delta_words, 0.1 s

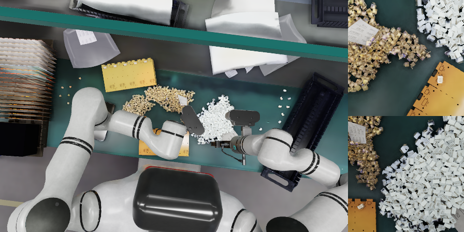R 180 826 -64, -20 98 -6, 98 20 -2, 46. L -10 844 -44, -2 100 -6, 50 -5 -87, 4. Camera 893, 0 100 5, 100 0 0

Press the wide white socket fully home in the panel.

R right 0 tipaway 0 open 1 L right 5 down 1 near 5 tipaway 0 close 4
